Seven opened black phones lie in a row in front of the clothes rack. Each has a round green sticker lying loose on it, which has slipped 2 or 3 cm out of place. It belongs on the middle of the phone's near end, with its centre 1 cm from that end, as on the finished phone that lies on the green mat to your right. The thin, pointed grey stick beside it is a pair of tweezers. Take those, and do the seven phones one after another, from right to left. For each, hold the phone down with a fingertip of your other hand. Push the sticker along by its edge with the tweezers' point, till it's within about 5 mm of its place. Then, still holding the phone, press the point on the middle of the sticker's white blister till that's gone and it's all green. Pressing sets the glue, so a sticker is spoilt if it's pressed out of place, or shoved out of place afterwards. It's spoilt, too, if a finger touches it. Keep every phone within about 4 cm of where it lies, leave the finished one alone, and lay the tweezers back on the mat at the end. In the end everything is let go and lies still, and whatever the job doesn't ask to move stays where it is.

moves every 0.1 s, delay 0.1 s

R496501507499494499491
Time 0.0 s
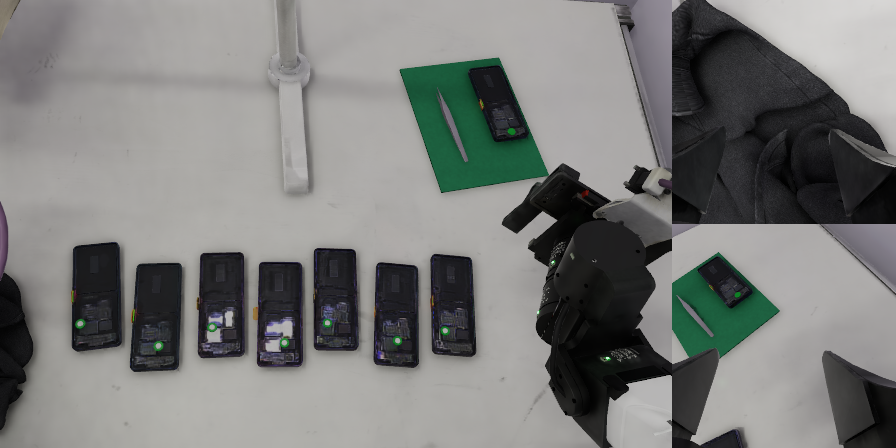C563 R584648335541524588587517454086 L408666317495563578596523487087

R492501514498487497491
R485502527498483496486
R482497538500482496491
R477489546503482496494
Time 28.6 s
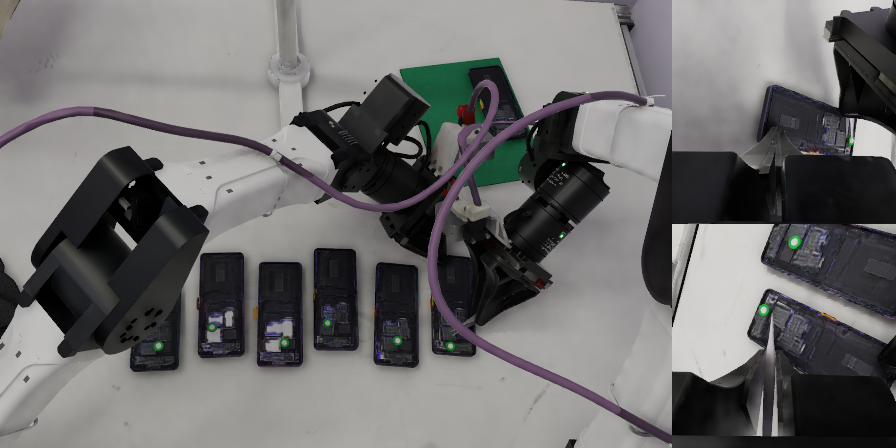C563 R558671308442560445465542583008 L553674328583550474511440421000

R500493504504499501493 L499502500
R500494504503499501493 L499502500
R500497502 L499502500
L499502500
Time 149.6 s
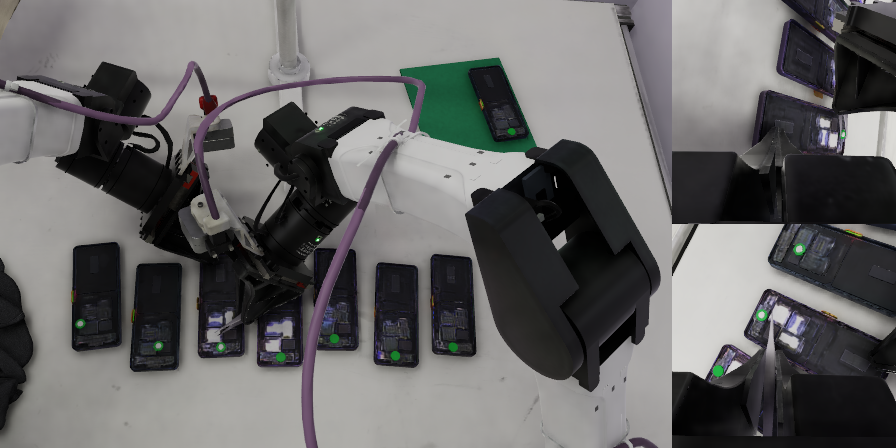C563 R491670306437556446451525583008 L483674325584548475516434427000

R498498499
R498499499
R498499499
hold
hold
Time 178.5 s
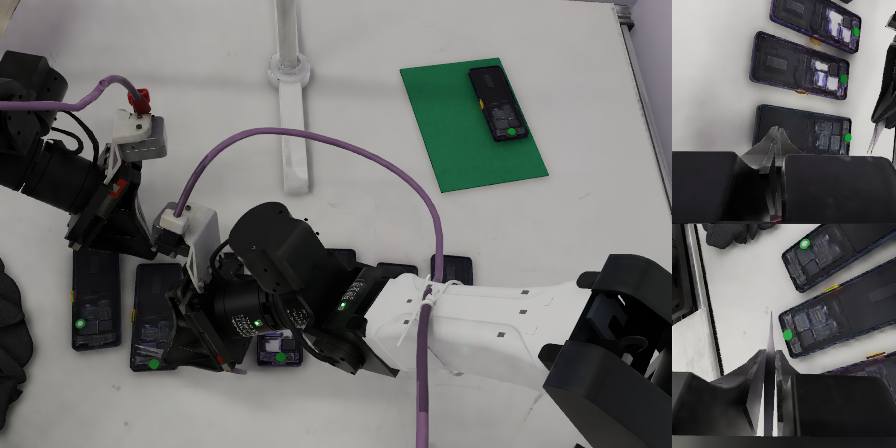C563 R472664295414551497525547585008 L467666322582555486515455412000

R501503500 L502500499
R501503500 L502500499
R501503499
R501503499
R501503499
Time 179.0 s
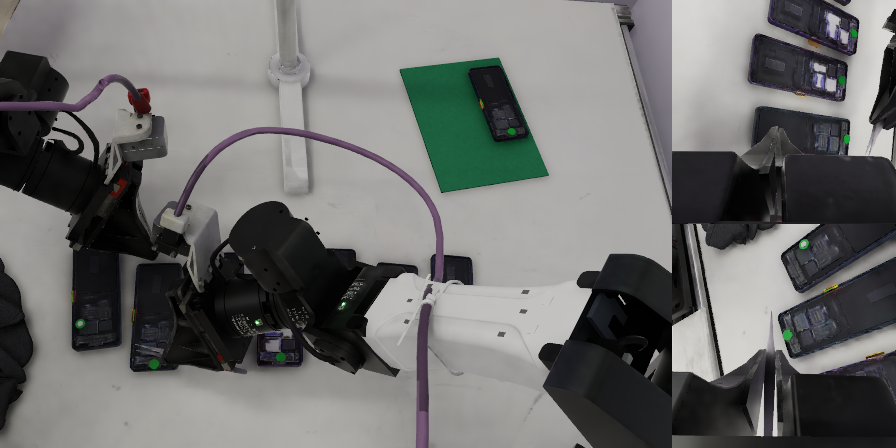C563 R473664295414551497525547585008 L467665322583554486514455412000

R501503499
R501503499
R499500501503497501493
R497497502505494502493
R493497505510489504493
R490496508514484505493
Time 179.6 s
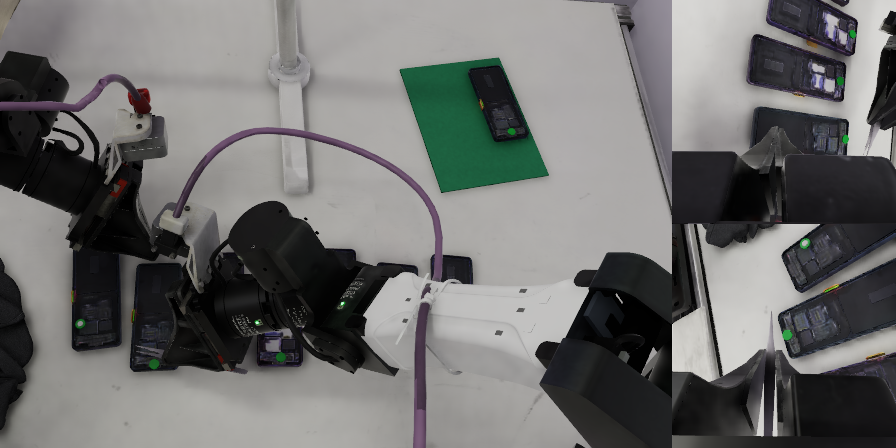C563 R472664295414551496523546586008 L468665322583554486514455412000

R489499508516481505493
R490500507517479505493
R491501505517478504493
R492501504517477504493
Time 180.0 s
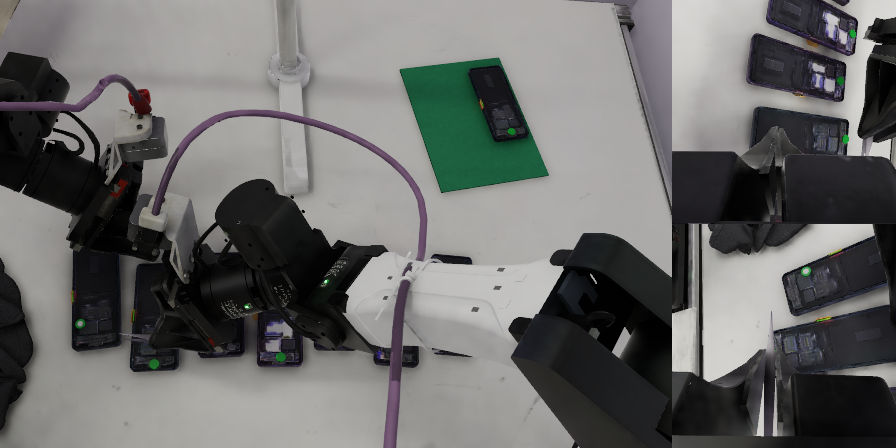C563 R468663298412547489507535594008 L468666322583554485514454412000

R492502503517477504493
R492503503517477503493
R493504502516477503493 L492503502498499500500
R493504502516477503493 L484507503496497500500
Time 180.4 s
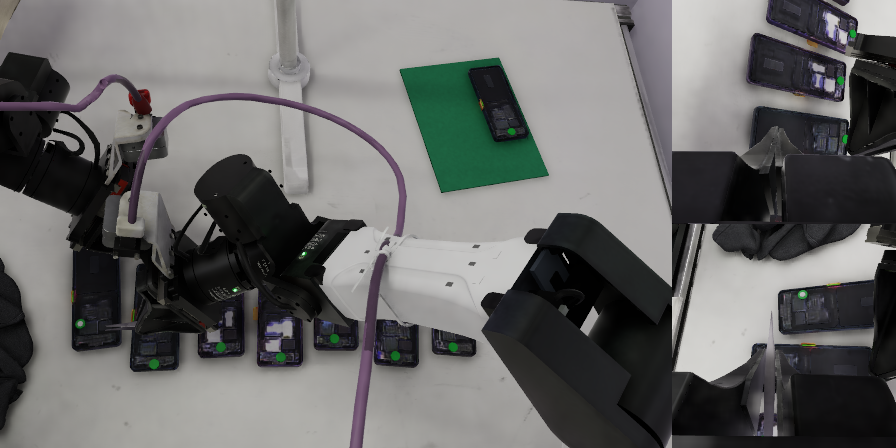C563 R464662301413545479486519597008 L468666321583554485514454412000

R494504501516477503493 L471506507496494500500
R495505501515477503493 L459504510497493499500
R499505498511482501493 L465499510500495499500
R499506497510483501493 L464498509501495499500
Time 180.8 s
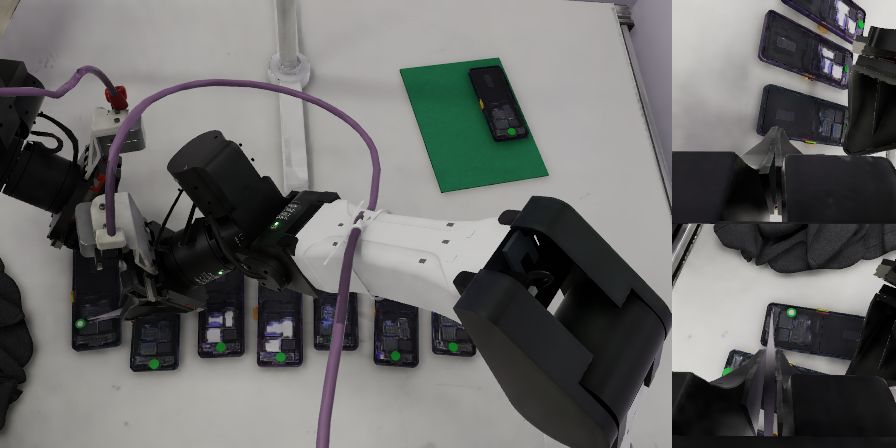C563 R460662304416546470467502594008 L460668323584554487520448417000

R499506497510482501493 L464498506500496499500
R499505497508485501493 L471499504
R498504498509483501493 L472501504499497499500
R499504497510482501493 L476502501498498499500
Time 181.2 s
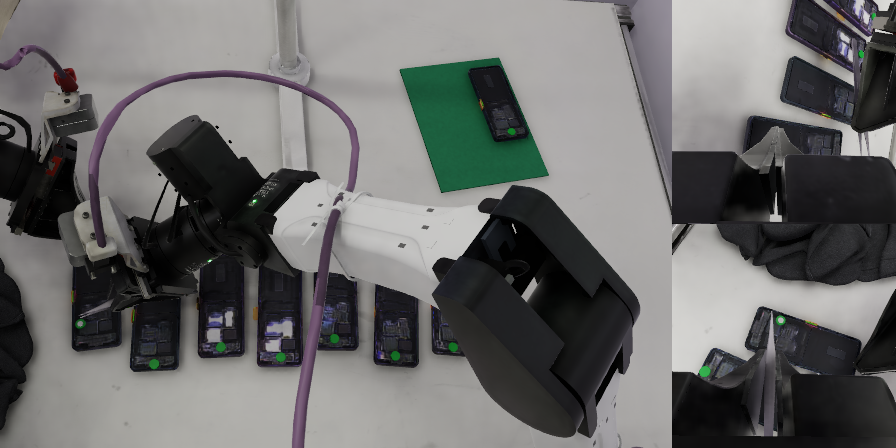C563 R457662305420547464455491589008 L450667327585552492525447419000

R495503498511479502493 L483506498497499500500
R495504498512478502493 L489509496496500500500
R497506496512477502493 L494508495
R499507494512476501493 L496505496
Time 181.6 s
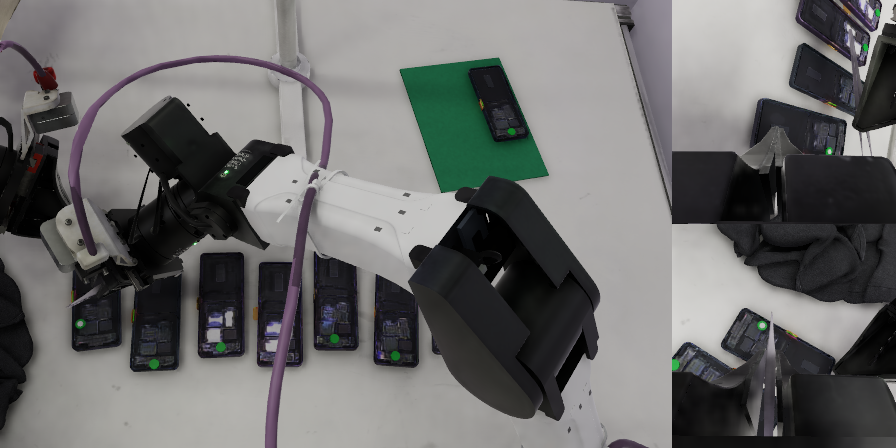C563 R453661308424550458442477578008 L447669327586551492527443422000

R499506492511476501493 L496502497
R499505491511476501493 L495501498
R499505489511476500493 L495501498
R499506487510476500493 L496501498
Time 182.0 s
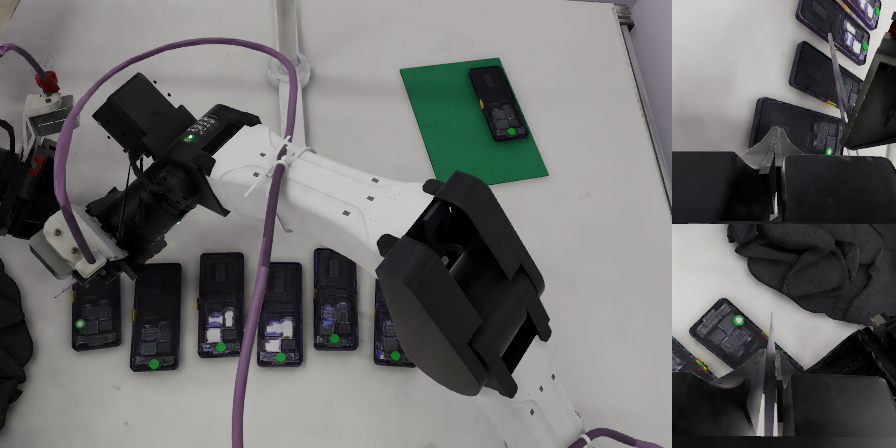C563 R449661312431554452429462560008 L447670327586551491526442423000

R502509485508478498493 L496501498
R505512483505482496493 L496501499
R511518481501487494493 L496501499
R512520480498491492493 L497501499
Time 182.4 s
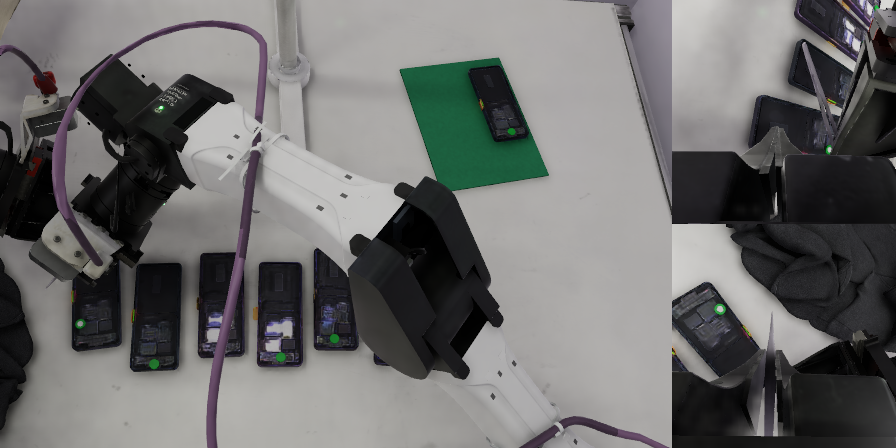C563 R446661314437557448423453543008 L446670326586551491526443422000

R512519480497494492493 L498501499
R509517483497496493493
R507515483497496494493
R507516483496497494493
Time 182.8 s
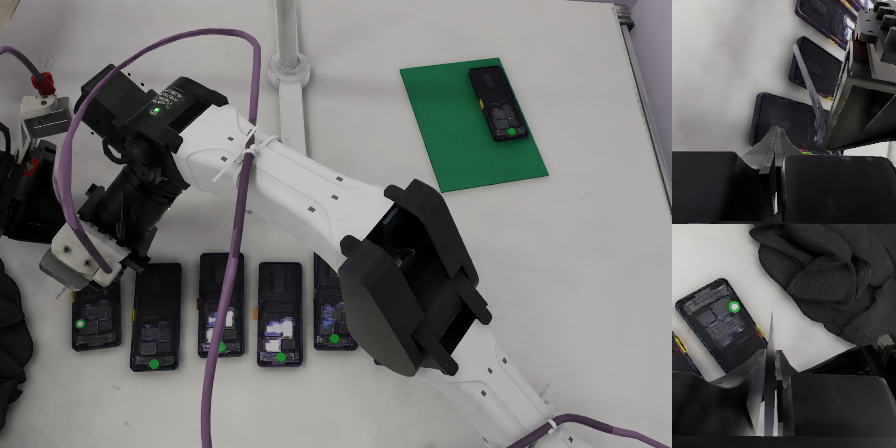C563 R448664313440559445420455540008 L446670326586551491526443422000

R507519483495497493493
R507518483495497493493
R507516483496497494493
R506510484496497495493
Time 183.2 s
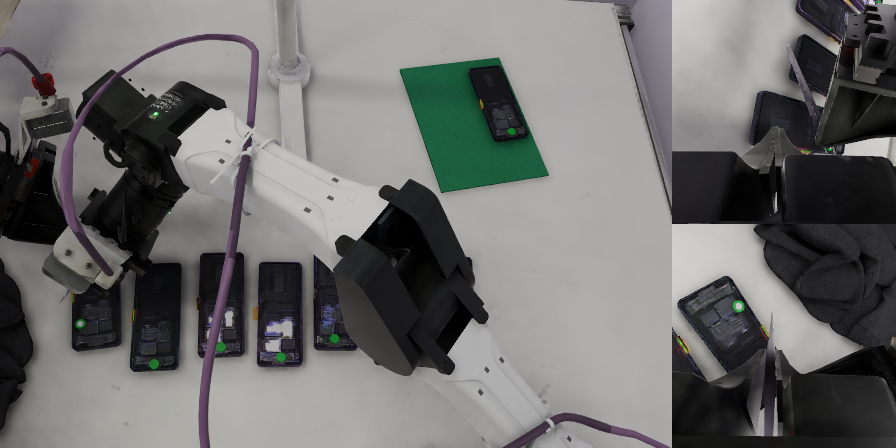C563 R448667313441559445419457540008 L445670326585552491526443422000

R506505485497497496493
R505505484497497496493
R505505485497497496493
R505505486497498496493
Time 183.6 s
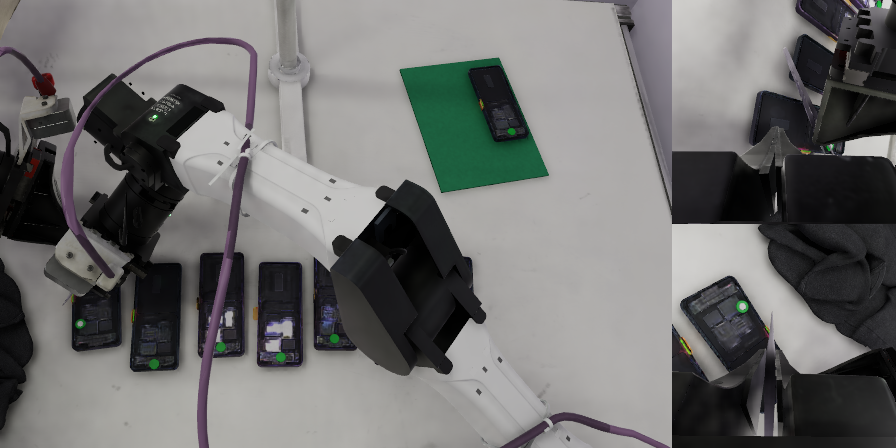C563 R448668312442559444418458540008 L445670326585552491526443422000

R505504489498498496493
R504504493498499497493
R504503498
R502502501
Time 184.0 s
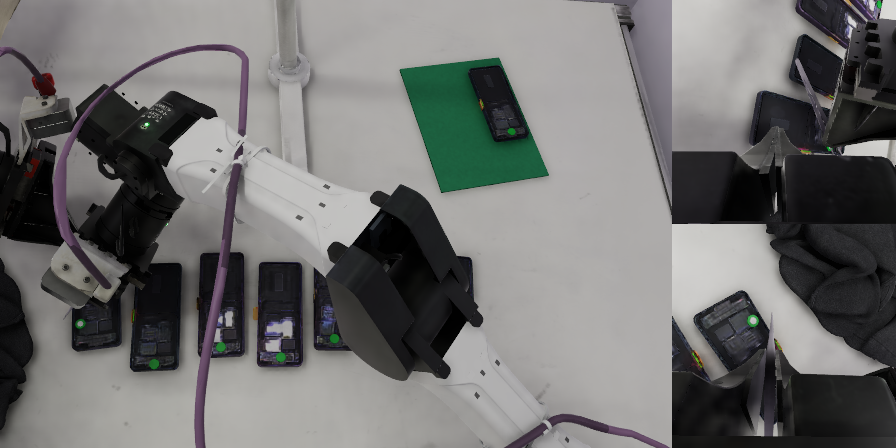C563 R449669309445560441416461538008 L445670326585552491526443422000

R501502502
R500501502
R499501502
R499501501
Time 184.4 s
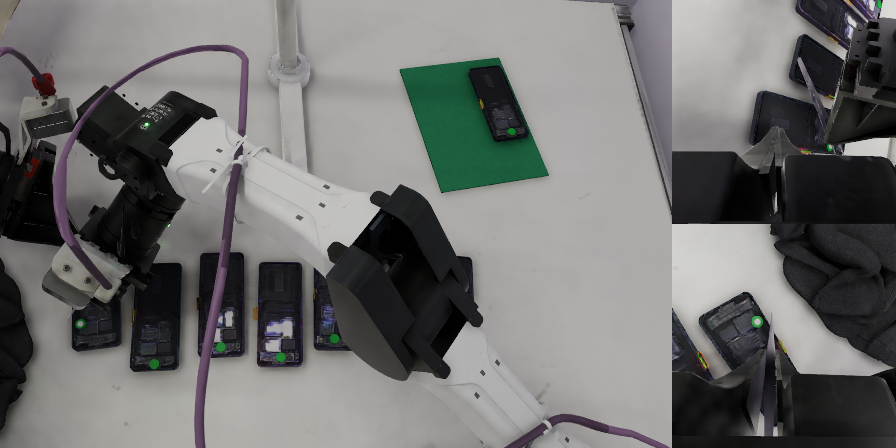C563 R449669308446560441416462539008 L445670326585552491526443422000

hold
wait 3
R500503501501499501493 L500503500499500499500
R500506503 L499506499
R501508502 L500509498497500499500
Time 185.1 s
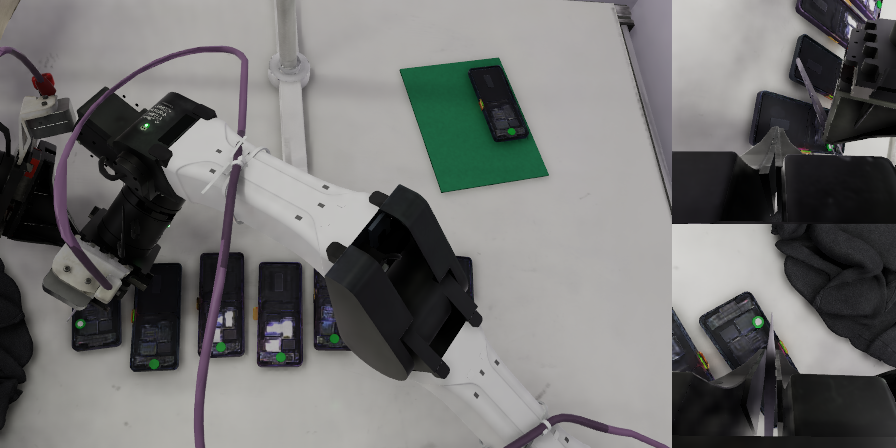C563 R449669308446560441416462538008 L445670326585552491526443422000

R501509501501499500493 L500512497495500499500
R500508500 L500514497495500499500
R500508501500499499493 L500513497495500499500
R501509500 L500512497496500499500
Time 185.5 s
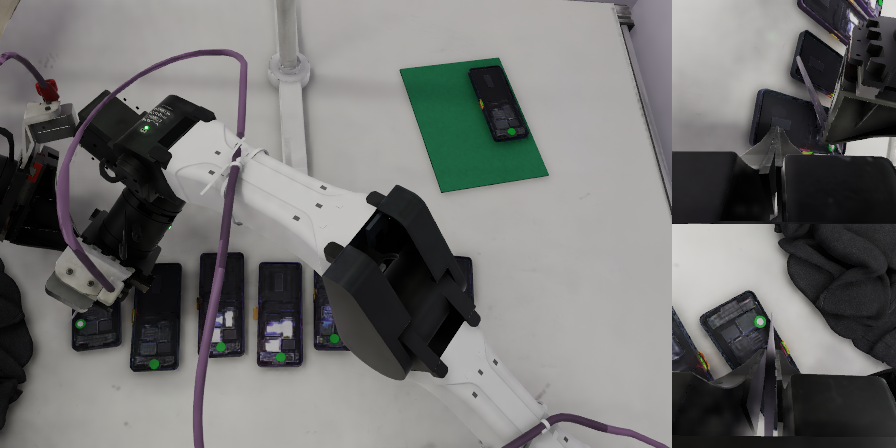C563 R450671308446560441416462538008 L446672325585551489526440424000

R501508501 L500510498497500499500
R500502501 L500510498496500499500
R501502501 L500509498496500499500
R501502501 L500508498497500499500
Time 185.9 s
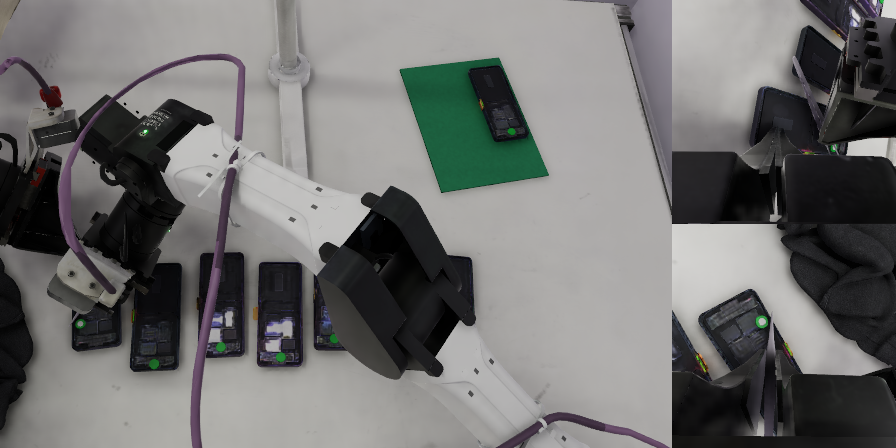C563 R449672308447559440416462537008 L446674325586550487525438426000

R501502501 L500507499
R501502501 L500507499
L500507499
L500507499
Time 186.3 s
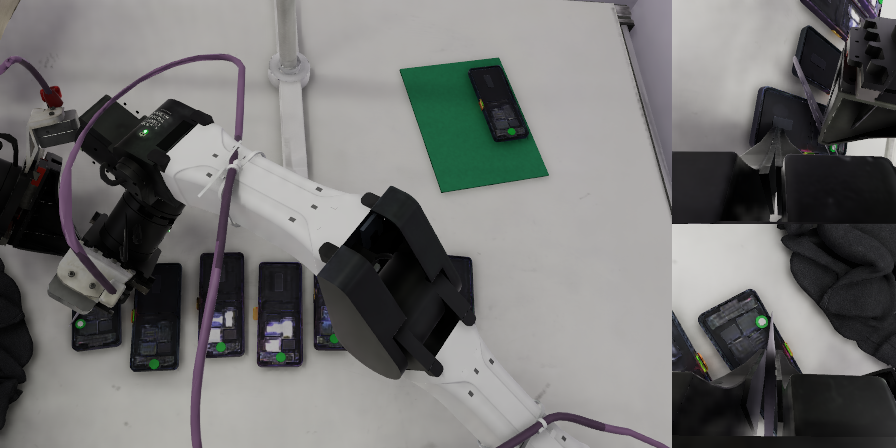C563 R449672308447559440415461537008 L446674325586550487525437426000

L499507499
L499507499
L498507499
L498507499
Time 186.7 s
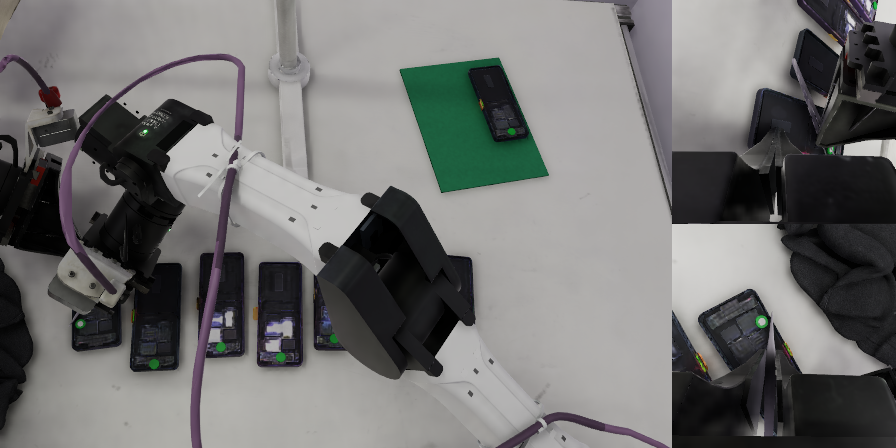C563 R449672308447559440415461537008 L446674324587547487525435428000

L498506499502502502500
L498506499502502502500
L498506499501502502500
L498506499501502502500
L498506499502502502500
R500502500 L497506499502502502500
R500502500 L497506499502502502500
L497506499502502502500
R500502500 L498506499502502502500
L498506499502502502500
L498506499502502502500
L497506499502502502500
L498506499502502502500
L498506499502502502500
L498506499502502502500
L497506499502502502500
L497506499502502502500
L498506499502502502500
L498506499502502502500
R500502500 L498506499502502502500
R500502500 L498506499502502502500
R500502500 L498506499502502502500
R500502500 L498506499502502502500
R501502500 L497506499502502502500
R501502500 L497506499502502502500
R501502499 L497506499502502502500
R501502499 L498506499502502502500
R501502499 L498506499502502502500
R501502499 L498506499502502502500
R501502499 L498506499502502502500
R501502499 L498506499502502502500
R501502499 L498506499502502502500
R501502499 L497506499502502502500
R502502499 L497506499502502502500
R502502500 L498506499502502502500
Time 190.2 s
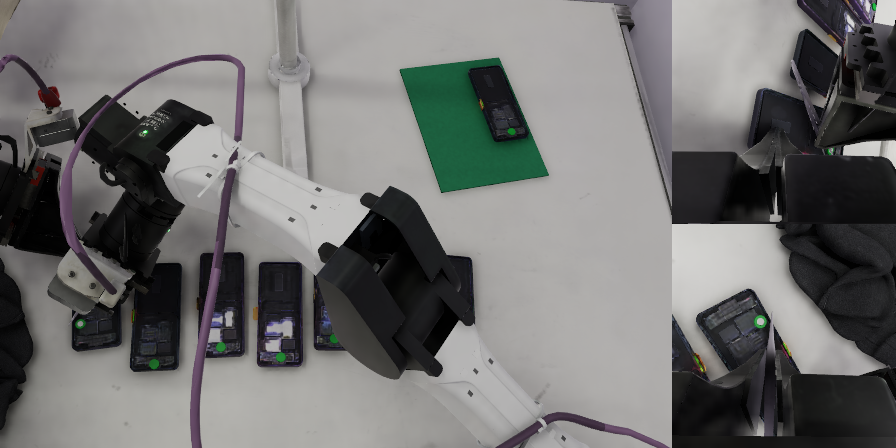C563 R449673308446559440416461537008 L446674324587547487525434429000

R502501500 L498506499502502502500
R502501500 L498506499502502502500
R502501500 L497506499502502502500
R501502500 L497506499502502502500
R500502500500500499493 L498506499502502502500
R500502500 L498506499502502502500
R501502500 L498506499502502502500
R501502501 L498506499502502502500
R501502500 L498506499502502502500
R501502500 L498506499502502502500
R500502500 L497506499502502502500
R501502500 L497506499502502502500
R501502501 L498506499502502502500
R501502501 L498506499502502502500
L498506499502502502500
L497506499502502502500
L497506499502502502500
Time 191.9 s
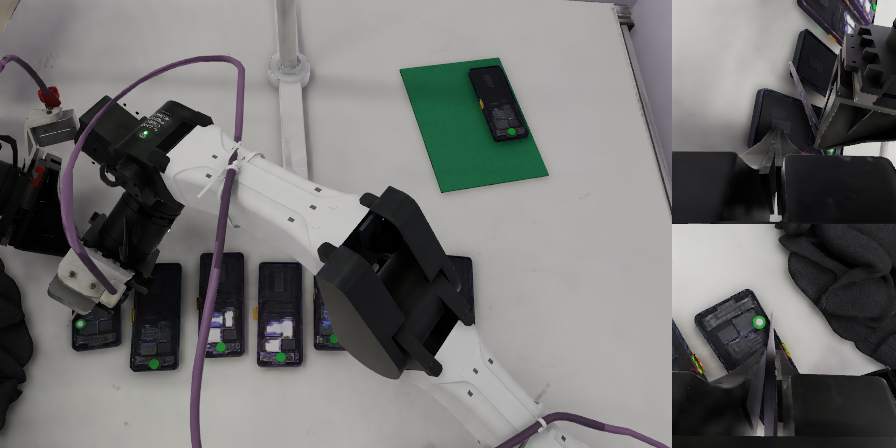C563 R449673308446559440416460537008 L446674324587547487525434429000

L498506499502502502500
L498506499502502502500
R500502500 L498506499502502502500
R500502500 L497506499502502502500
R500502500 L498506499502502502500
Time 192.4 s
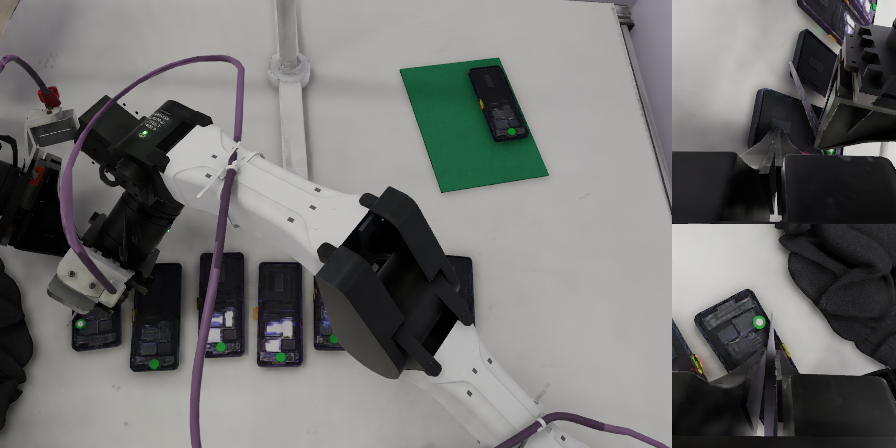C563 R449673308446559440416461537008 L446674324587547487525434429000

R500502500 L498506499502502502500
R501502500 L498506499502502502500
R501502500 L498506499502502502500
R501502500 L497506499502502502500
R501502500 L498506499502502502500
R500502500 L498506499502502502500
R501502500 L498506499502502502500
R501502500 L497506499502502502500
R501502500 L497506499502502502500
L498506499502502502500
L498506499502502502500
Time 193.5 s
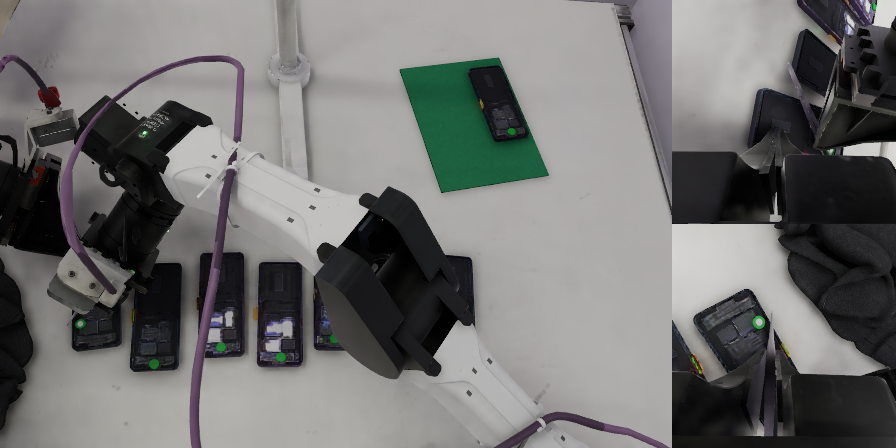C563 R449673308446559440416460537008 L446674324587547487525434429000

R501502500 L498506499502502502500
R500502500 L498506499502502502500
L498506499502502502500
L497506499502502502500
L497506499502502502500
L498506499502502502500
L498506499502502502500
L498506499502502502500
L497506499502502502500
L498506499502502502500
L498506499502502502500
L498506499502502502500
L497506499502502502500
L497506499502502502500
L498506499502502502500
R501498501499501499493 L499504500501502502500
R502496501 L499503500501501501500
R502493502499502499493 L499501501500500500500
R502491501499502499493
R503490501498504498493
R505488502497504497493
